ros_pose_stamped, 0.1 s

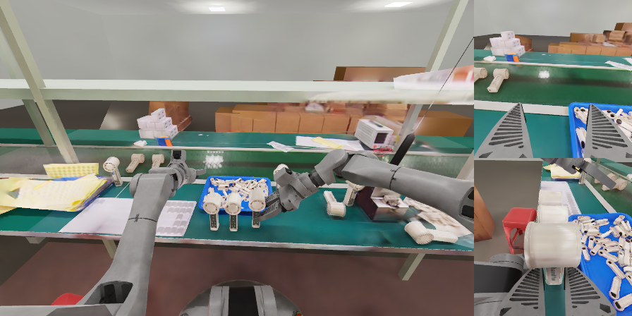R 301 -64 83, 9 72 -69, 99 -10 3, 40. L 513 221 145, 90 -2 -44, -2 -100 2, 119. Base. Camera -240 26 605, 89 -2 -46, -2 -100 0
right_pose: {position: {x: 0.3013, y: -0.0643, z: 0.0834}, orientation: {x: -0.678, y: -0.619, z: -0.301, w: 0.256}}
right_gripper: {position: 0.0402}
left_pose: {position: {x: 0.5128, y: 0.2205, z: 0.1454}, orientation: {x: 0.849, y: -0.001, z: 0.528, w: 0.013}}
left_gripper: {position: 0.1186}
base: {forward: 0.0000, left: 0.0000, turn_left: 0.000}

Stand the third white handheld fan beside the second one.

right_pose: {position: {x: 0.3035, y: -0.0602, z: 0.0731}, orientation: {x: -0.688, y: -0.605, z: -0.300, w: 0.266}}
right_gripper: {position: 0.0246}
base: {forward: -0.0001, left: -0.0001, turn_left: 0.000}
